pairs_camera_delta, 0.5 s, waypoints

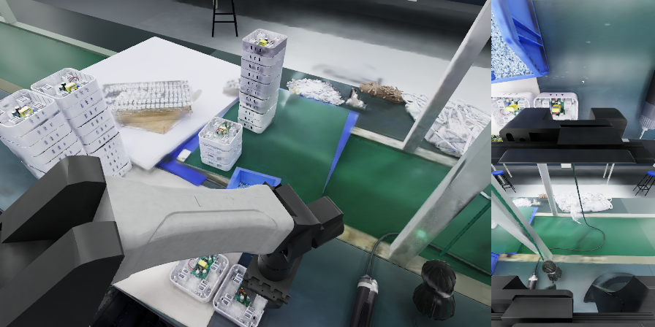R 410 190 318, 32 -4 95, 89 35 -29, 74. L 26 254 506, -2 63 77, 88 38 -28, 22. Camera 585, 2 -68 -73

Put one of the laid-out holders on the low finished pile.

R: position x=+0 y=+0 z=+0 | L: position x=-128 y=-104 z=+17 rotation rx=+32.2 ry=+18.1 rz=-9.5 grip=-1
